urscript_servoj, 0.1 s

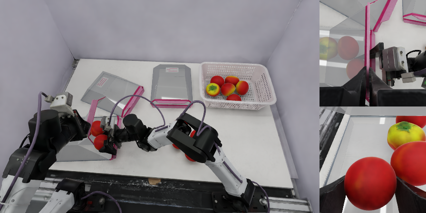R joints 59 133 76 44 -32 -7, 227 246 58, -4 98 -20, 100 3 -2, 69. L joints -12 34 46 -42 -3 -18, 219 254 230, 86 -13 -50, 0 -97 25, 3. Camera -129 -27 838, 57 3 -82, 1 -100 -3
servoj([1.0351, 2.3241, 1.3262, 0.7593, -0.5671, -0.1236]) # right
rq_move(61) # right
servoj([-0.2017, 0.5854, 0.8067, -0.7377, -0.0497, -0.3211]) # left
rq_move(246) # left

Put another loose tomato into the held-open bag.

servoj([1.0618, 2.3766, 1.3679, 0.8684, -0.5044, -0.0705]) # right
rq_move(158) # right
servoj([-0.2063, 0.5862, 0.8116, -0.7328, -0.0522, -0.3286]) # left
rq_move(255) # left
